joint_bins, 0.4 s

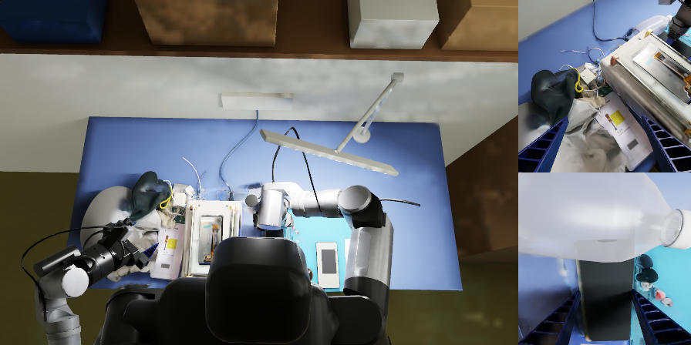R joints -77 -30 98 -88 -69 61 -6, 299 -76 16, 5 -5 -100, 1 -100 5, 64. L joints 35 31 35 -133 85 70 143, 234 309 200, 56 -47 -68, -64 -77 0, 94. Camera 50 -23 1340, 32 0 -95, 2 -100 0

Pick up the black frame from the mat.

120 116 123 97 127 141 158 57 128 128 128 128 128 128 128 228
